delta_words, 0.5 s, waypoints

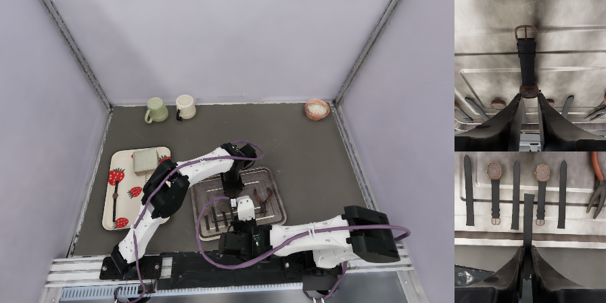R 64 855 219, -14 71 69, 98 -2 22, 9. L 32 893 360, 0 100 1, 98 0 19, 18. Camera 918, 1 85 53, 100 -1 0

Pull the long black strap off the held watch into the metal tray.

R up 2 near 1 tipaway 0 close 9 L left 2 up 3 near 1 tipright 1 close 18
